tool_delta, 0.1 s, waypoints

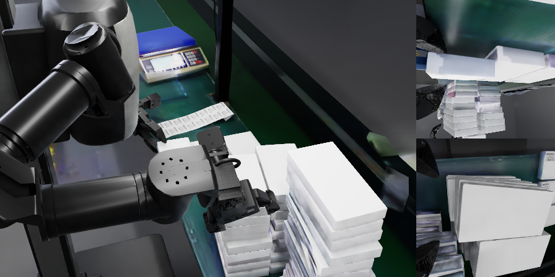R 79 700 709, 24 84 49, 93 -34 12, 92. L -149 880 1238, 67 24 -70, 13 -97 -22, 46. Camera 926, 0 57 82, 100 0 0

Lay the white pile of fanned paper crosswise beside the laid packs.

R500500500500499500500 L499499499509500498510
